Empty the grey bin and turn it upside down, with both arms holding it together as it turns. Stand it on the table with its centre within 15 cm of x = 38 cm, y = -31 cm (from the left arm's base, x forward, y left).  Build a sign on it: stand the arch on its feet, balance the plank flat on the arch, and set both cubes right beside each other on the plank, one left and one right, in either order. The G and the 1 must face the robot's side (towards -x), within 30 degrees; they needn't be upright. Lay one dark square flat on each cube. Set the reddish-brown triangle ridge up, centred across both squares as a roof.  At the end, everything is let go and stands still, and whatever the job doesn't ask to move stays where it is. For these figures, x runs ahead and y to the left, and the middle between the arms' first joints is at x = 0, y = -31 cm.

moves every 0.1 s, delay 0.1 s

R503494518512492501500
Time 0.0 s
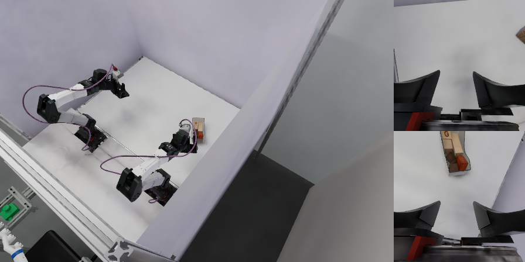C558 R492792410533570563594475478090 L385776506567554551563494423091

R507488536525483502500
R514488546534479503500
R519483552539476501500
R520484551540476501500
R521481549540477500500
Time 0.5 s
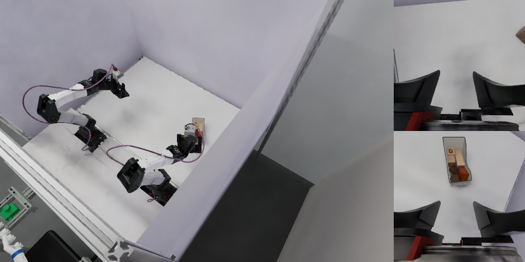C558 R498798419517554582598492485090 L385776506567554551563494423091

R518491539533482502500
R516500531526486505500
R509496521519490502500
R504487514514493499500
R501478511511495496500
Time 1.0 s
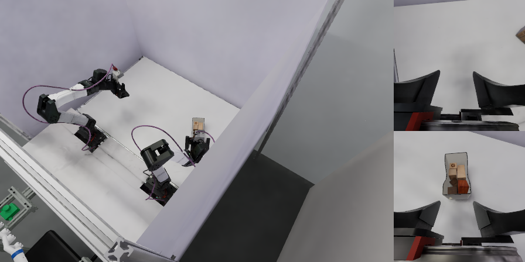C558 R503805427503535594600505495090 L385776506567554551563494423091

R500479508509496496500
R500484505506497497500
R500487504505497498500
R500491503503498499500
R500493502
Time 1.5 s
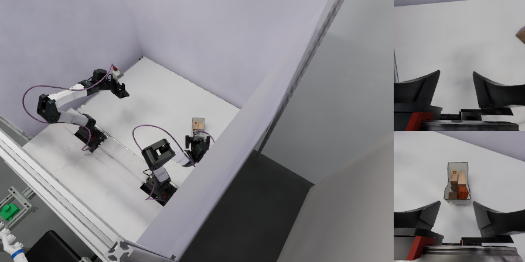C558 R503801429500529596600503499090 L385776506567554551563494423091

R501495501
R502496501
R502498501
hold
R502500500
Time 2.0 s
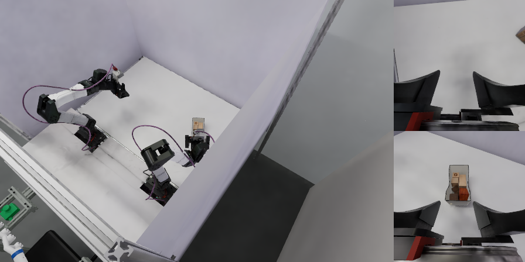C558 R503799429500527596600502499090 L385776506567554551563494423091

hold
hold
hold
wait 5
R501510510
R502518521
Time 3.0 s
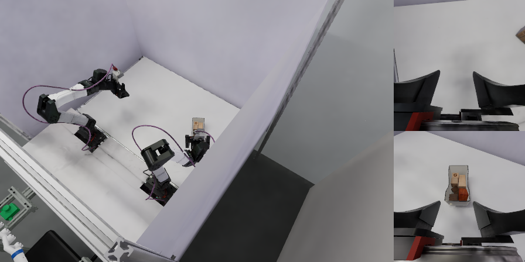C558 R503799429500527596600502499090 L385776506567554551563494423091

R502524529
R502521531
R505511528503502496500
R508504525504503495500
R507502521504503495500
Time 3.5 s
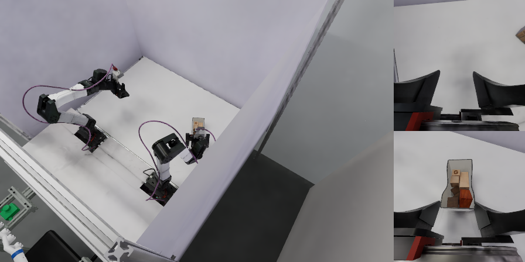C558 R503809438498530595600505500090 L385776506567554551563494423091

R505502518503502496500
R504502515503502497500
R503501512502501498500
R502502511502501498500
R501503511
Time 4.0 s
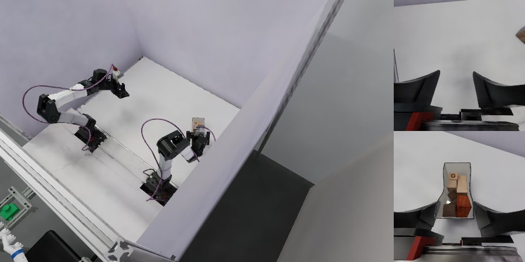C558 R504811443500529596600503499090 L385776506567554551563494423091

R500504511
R500505511
R500502509
R500500507
R500499505
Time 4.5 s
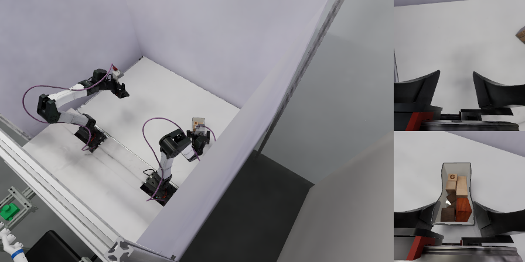C558 R504812445500529596600502499090 L385776506567554551563494423091

R500499504
R499500504
R499500504
R499500503
hold
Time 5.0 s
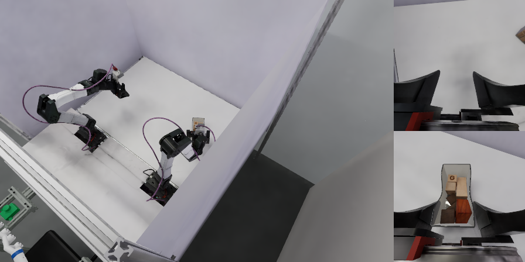C558 R504812446501528596600501499090 L385776506567554551563494423091

hold
hold
hold
R499502499
R498502499
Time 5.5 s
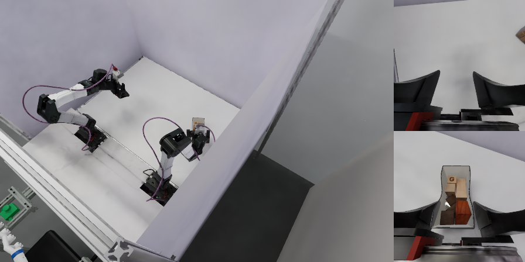C558 R504812446501527596600501499090 L385776506567554551563494423091

R498502499
R499502499
R499502499
R499502499
R499501499500500501495
R499501499500500501495
R499501499500500500491
R499501499500500500491
R500501499500500500491
R500500499500500500491
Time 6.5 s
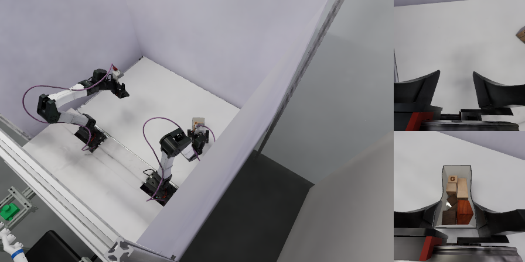C558 R504812446501528596600501499080 L385776506567554551563494423091

R500501499500500500495
R500501499500500500495
R500493499500500500495
R500486499500500500506
R500477499
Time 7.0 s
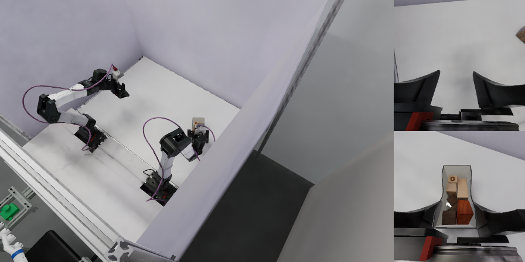C558 R504812446501528596600502499080 L385776506567554551563494423091

R500467499
R501468501
R503473503502500497500
R504481504502500497500
R505484505502500497500
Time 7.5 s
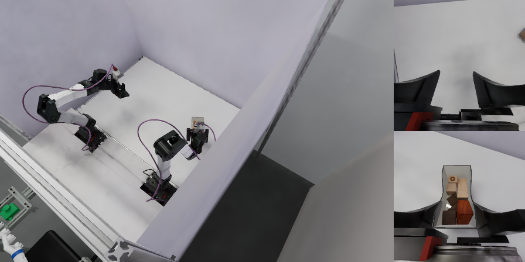C558 R502808444500531595600505498080 L385776506567554551563494423091

R506481506504499496500
R506479507505499495500
R506478508505499494500
R506480507505499495500
R504486505504499496500
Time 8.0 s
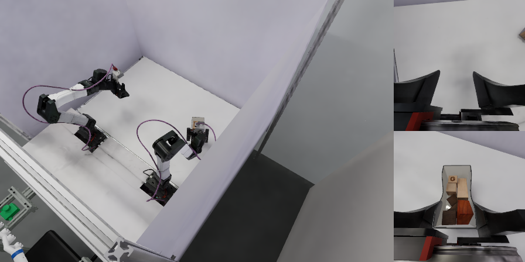C558 R504805445501529596600503498080 L385776506567554551563494423091

R501495502
hold
hold
hold
R496493502500497500500 L508496496506507499500
R493486503500496500500 L516491492512514498500
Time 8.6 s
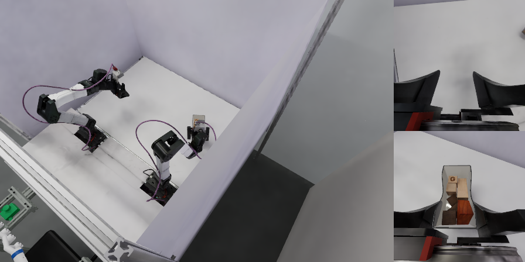C558 R504803446501528596600502498080 L385776506567554551563494423091

R487470507500492500500 L526486488521522497500
R481456510500489501500 L534479484528529496500
R475444513499485502500 L539473483533533494500
R470443513497483504500 L541469484537534492500
R466448510494482507500 L541468484539533491500
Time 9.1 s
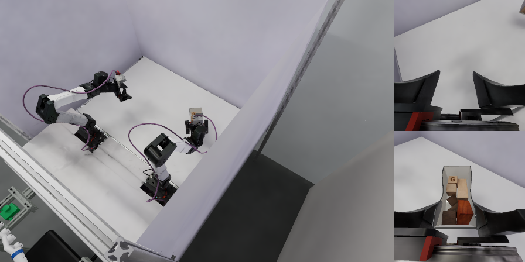C558 R500783452490523597599496511080 L395773501581541541539514409091

R464454508492482510500 L542467482541533490500
R462458506490482512500 L542466482542532489500
R462457506489482513500 L541466482543531489500
R462454506488482516500 L540468481543529488500
R462452506487482519500 L539467480544528486500
